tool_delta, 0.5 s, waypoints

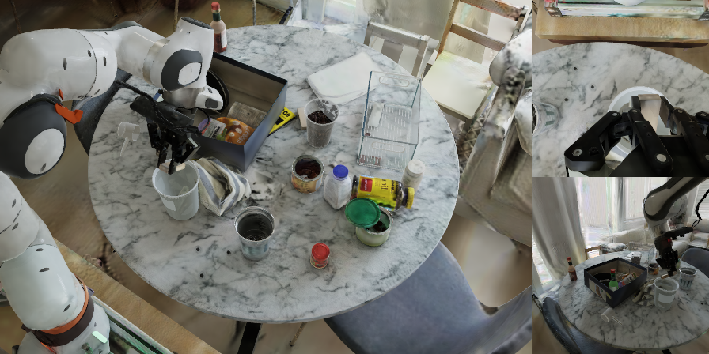R -229 1056 780, -26 87 -41, -84 0 54, 26. Camera 1266, 0 82 58, 100 0 0

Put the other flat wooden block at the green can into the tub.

R462501563499501500474
